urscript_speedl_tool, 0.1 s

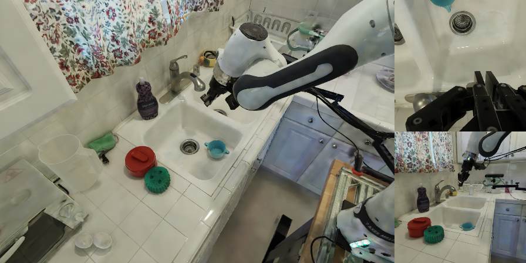R 42 532 602, -28 92 28, -70 1 -71, 11. Camera 766, 0 76 65, 100 0 0

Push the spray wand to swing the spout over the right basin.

speedl(in_tool([-0.149, -0.057, 0.162, 0.04, -0.13, 0.09]), a=5)
rq_move(255)
